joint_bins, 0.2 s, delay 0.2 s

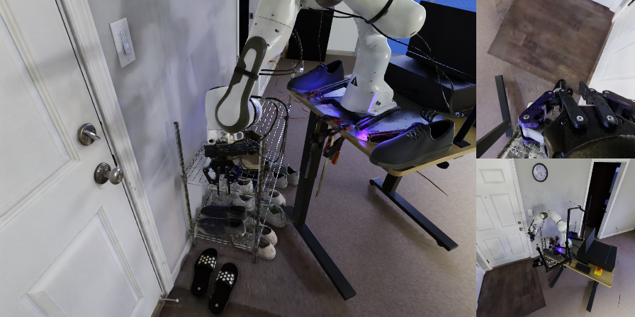R joints -1 57 9 -100 51 159 59, 628 112 -106, 11 39 -91, 98 -22 2, 32. Camera 827 752 570, -29 -73 -62, -93 37 0

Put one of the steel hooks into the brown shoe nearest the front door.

115 146 123 142 132 134 127 91
